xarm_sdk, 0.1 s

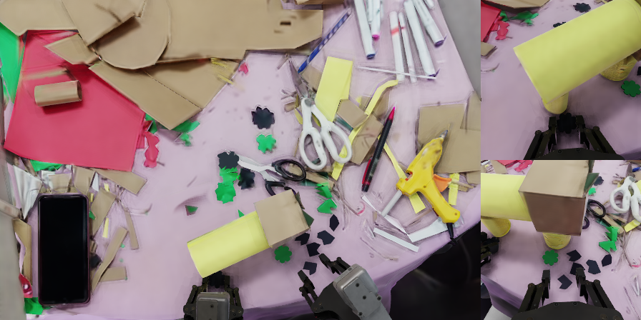R 194 -77 54, 75 34 -57, 41 -91 0, 34. L 211 74 14, 79 -23 -57, -28 -96 0, 26. Camera 172 45 1039, 21 -5 -98, -22 -97 0
right.set_servo_cartesian([194.2, -77.0, 54.0, 179.9, -55.4, 24.5])
right.set_gripper_position(399)
left.set_servo_cartesian([210.9, 74.2, 14.4, -179.9, -55.1, -16.3])
left.set_gripper_position(310)

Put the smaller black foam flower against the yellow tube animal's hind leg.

right.set_servo_cartesian([194.0, -76.9, 54.1, 179.9, -55.4, 24.4])
right.set_gripper_position(393)
left.set_servo_cartesian([209.7, 74.0, 14.7, -179.9, -55.2, -16.9])
left.set_gripper_position(486)
